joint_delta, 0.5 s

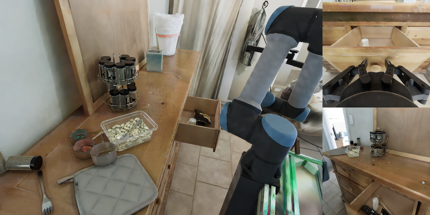R joints -291 -56 132 -125 -42 -140, 188 -395 138, 86 13 -50, 15 -99 0, 58. Camera 188 651 799, 32 -79 -53, -92 -40 4

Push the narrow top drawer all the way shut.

R581514525384549602501
